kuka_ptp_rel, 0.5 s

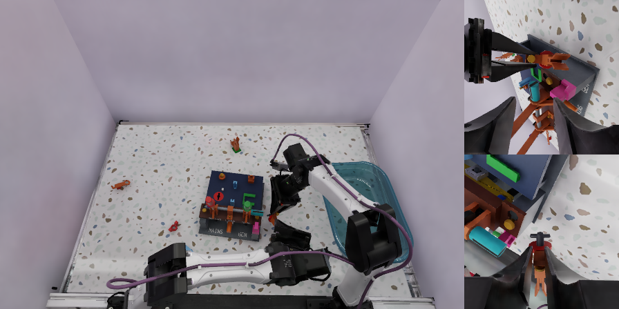R joints 20 104 81 -57 -25 8, 290 -117 110, -1 45 -89, 24 -86 -44, 14. L joints -82 118 98 -45 -46 33, 202 -113 164, 76 -18 -63, -61 13 -78, 45. Camera -94 14 996, 56 1 -83, 1 -100 -1

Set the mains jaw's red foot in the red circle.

R: PTP_REL {A1 0.00, A2 0.00, A3 0.00, A4 0.14, A5 0.00, A6 0.00}
R: GRIP(0.0)
L: PTP_REL {A1 -2.04, A2 3.99, A3 1.26, A4 0.13, A5 -2.81, A6 0.73}
L: GRIP(45.8)
